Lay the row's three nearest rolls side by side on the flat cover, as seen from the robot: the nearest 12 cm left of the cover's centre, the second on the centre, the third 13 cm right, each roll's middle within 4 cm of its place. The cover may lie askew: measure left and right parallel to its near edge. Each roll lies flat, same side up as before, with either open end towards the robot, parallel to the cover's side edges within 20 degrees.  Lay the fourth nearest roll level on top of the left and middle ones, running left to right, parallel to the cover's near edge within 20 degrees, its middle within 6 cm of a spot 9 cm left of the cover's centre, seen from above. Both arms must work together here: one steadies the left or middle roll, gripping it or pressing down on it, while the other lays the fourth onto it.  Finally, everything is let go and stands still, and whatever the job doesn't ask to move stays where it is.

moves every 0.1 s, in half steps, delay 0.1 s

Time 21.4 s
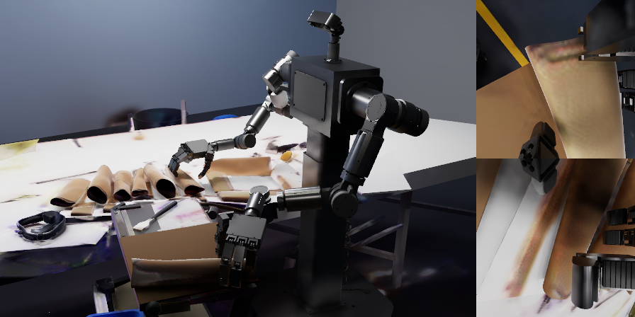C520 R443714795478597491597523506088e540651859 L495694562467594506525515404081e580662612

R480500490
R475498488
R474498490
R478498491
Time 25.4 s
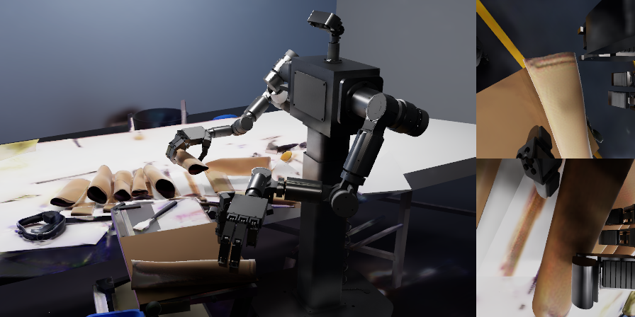C520 R440698793478597492597522506075e539643865 L496679562466594506524515404105e579661611

hold
hold
hold
L482494523500506500500e493496508
L441478587497522501500e480488531
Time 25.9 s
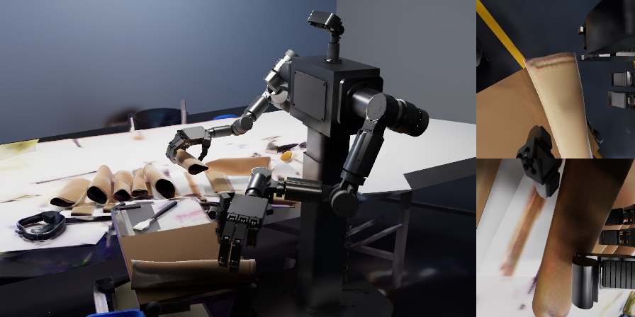C520 R440698793479597491597522506075e539643865 L495678563466594506524515404105e578660612

L395450667494544504500e463474557
L370410739488560508500e455460579
L373368792482570514500e450446592
L432414677488542510500e474466552
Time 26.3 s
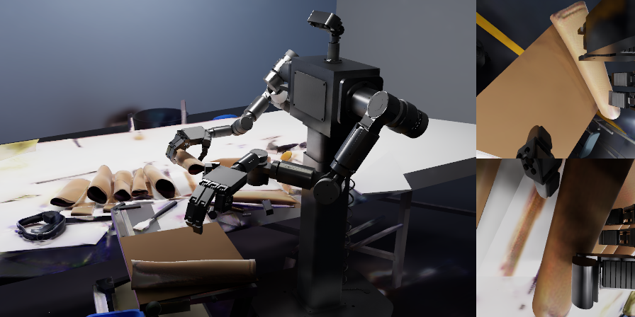C520 R440698793479597491597522506075e539643865 L473664603466593512488508401105e572655624

L452396685483542515500e477462553
L456346764472560523500e473444575
L477390676482540519500e483462549
L500404646483530517500e489464541
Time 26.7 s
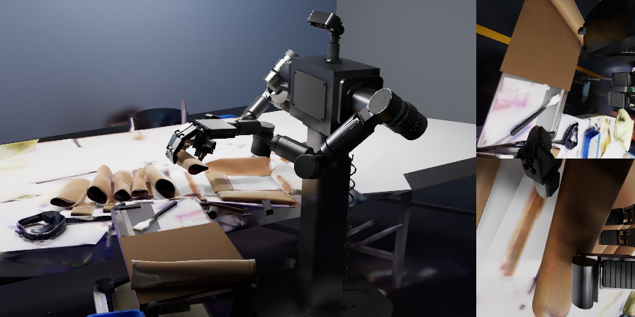C520 R440698793479597491597522506075e539643865 L462638649458590512453490412106e565645638

L512386674477536521500e490458550
L516408631484528520500e495468536
L508468546493510508500e498488512
L502494507
